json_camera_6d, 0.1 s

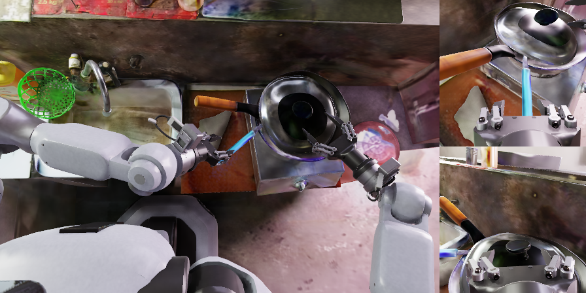R 273 -70 767, -53 -71 47, 82 -58 6, 80. L 18 -6 783, 53 -16 83, 67 68 -30, 57. Camera 1113, 6 -20 -98
{"right": {"position": [0.273, -0.070, 0.767], "rotation": [-0.228, -0.414, -0.881, 0.816, -0.575, 0.060], "gripper": 0.080}, "left": {"position": [0.018, -0.006, 0.783], "rotation": [0.518, -0.719, -0.464, 0.672, 0.677, -0.300], "gripper": 0.057}}

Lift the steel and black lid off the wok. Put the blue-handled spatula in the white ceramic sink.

{"right": {"position": [0.275, -0.074, 0.769], "rotation": [-0.272, -0.394, -0.878, 0.802, -0.597, 0.019], "gripper": 0.081}, "left": {"position": [0.029, -0.010, 0.781], "rotation": [0.521, -0.714, -0.469, 0.672, 0.681, -0.291], "gripper": 0.056}}
